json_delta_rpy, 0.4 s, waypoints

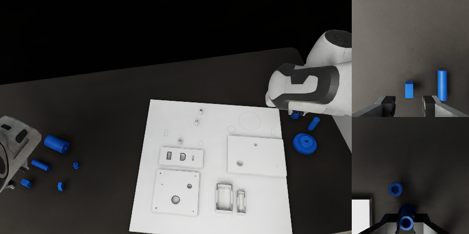R 557 -421 27, 1 0 -100, -27 -96 0, 14. L 483 333 67, 0 0 -100, 82 -57 0, 29. Camera 143 7 765, 53 -9 -85, -18 -98 0

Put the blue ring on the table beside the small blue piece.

{"right": {"position": {"x": -0.8, "y": 1.3, "z": 0.8}, "rotation": {"roll": 0.1, "pitch": 0.2, "yaw": 0.2}, "grip": 0.43}, "left": {"position": {"x": 0.0, "y": 0.4, "z": -7.1}, "rotation": {"roll": 0.0, "pitch": 0.1, "yaw": 0.5}}}
